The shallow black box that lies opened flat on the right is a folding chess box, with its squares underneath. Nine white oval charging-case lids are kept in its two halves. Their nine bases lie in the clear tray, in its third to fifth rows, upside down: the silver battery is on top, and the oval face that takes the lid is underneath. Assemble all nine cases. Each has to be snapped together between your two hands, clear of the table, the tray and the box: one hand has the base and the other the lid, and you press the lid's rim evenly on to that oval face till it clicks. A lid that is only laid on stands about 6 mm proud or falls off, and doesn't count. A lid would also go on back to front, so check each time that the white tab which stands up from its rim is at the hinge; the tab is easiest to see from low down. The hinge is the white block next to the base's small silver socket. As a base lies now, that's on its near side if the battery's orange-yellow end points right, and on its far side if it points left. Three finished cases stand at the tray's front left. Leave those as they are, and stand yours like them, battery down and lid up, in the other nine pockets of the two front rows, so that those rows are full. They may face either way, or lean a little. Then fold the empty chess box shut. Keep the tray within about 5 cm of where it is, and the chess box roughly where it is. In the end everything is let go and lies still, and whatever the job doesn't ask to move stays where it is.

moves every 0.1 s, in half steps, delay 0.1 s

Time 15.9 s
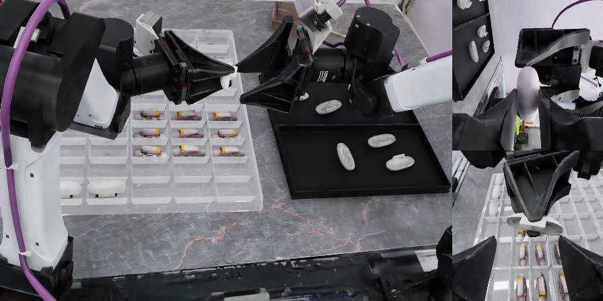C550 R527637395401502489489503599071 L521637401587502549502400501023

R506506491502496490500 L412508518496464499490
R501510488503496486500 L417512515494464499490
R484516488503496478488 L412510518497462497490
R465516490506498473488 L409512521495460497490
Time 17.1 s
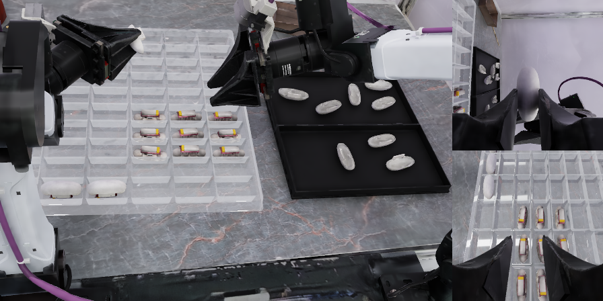C550 R514643391407536488487499599035 L481635412548501588502400500023

R452552494505504458485 L406516517495458495490
R452544496504504462489 L411516515495460495490
R446548492505504456500 L417516515495462495490
R443554490506504452500 L426514513495466495490
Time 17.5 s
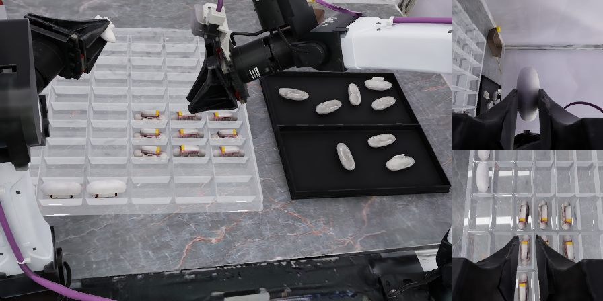C550 R507649390415552490487499599021 L469635415531501595501400501023

R439556491507504448500 L449516507495476495490
R446556486507502450500 L467514503495484495490
R464554488505504456500 L482514500495492495490
R479552493504504464500 L488514499495494495490
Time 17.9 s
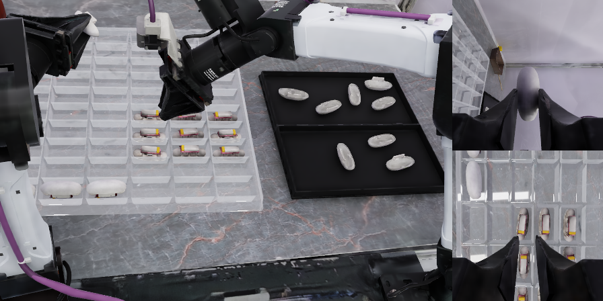C550 R496654388428569492486497599021 L462635417521501598501400501023

R489546496502504470500 L490516500495496495490
R490540498503502478500 L490516500495496495490
R489534496502502482500 L492514498495496495490
R487530493501500486500 L494516499
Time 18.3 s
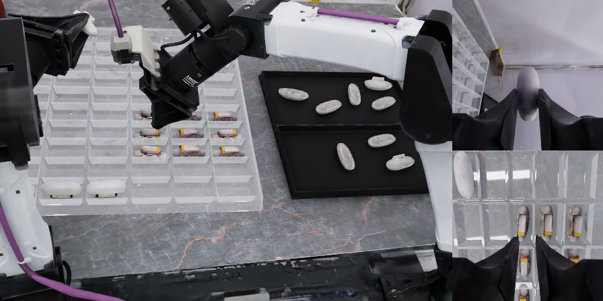C550 R494659388438578494488498599021 L461635417519501598500400501023

R485526495502500492500 L498516498
R487524495 L500516498
R489526496 L500514498
R489526496 L500512498
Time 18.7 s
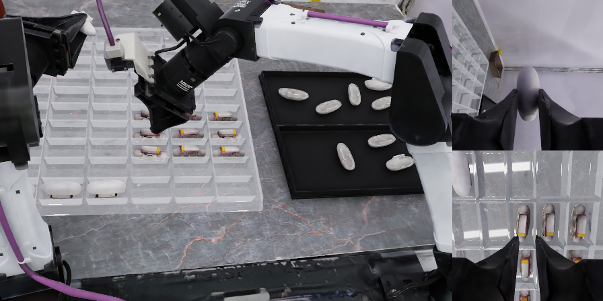C550 R494661388441581495488498599021 L461636417518502598499400502023

R489524496 L500508498
R489524494 L500504498
R489524494
R489524494
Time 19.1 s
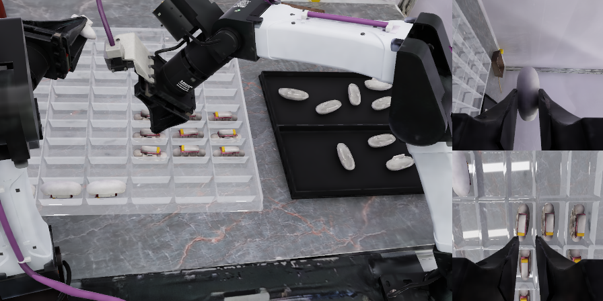C550 R494662388441581495488497599021 L461637417518503598498400503023

R489524494
R489524494
R493518496
R496510499
